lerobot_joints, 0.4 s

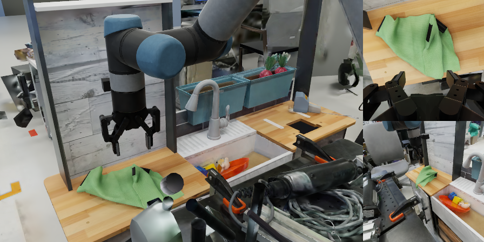R joints -171 -56 106 -140 -90 17, 560 228 152, 0 0 -100, -13 -99 0, 68. Camera -47 448 544, 77 -45 -45, -51 -86 0
{"j1.pos": -170.7, "j2.pos": -55.8, "j3.pos": 105.8, "j4.pos": -139.9, "j5.pos": -89.9, "j6.pos": 16.8, "grip.pos": 80}

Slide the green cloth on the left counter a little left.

{"j1.pos": -169.7, "j2.pos": -52.5, "j3.pos": 103.5, "j4.pos": -140.9, "j5.pos": -89.9, "j6.pos": 15.7, "grip.pos": 80}
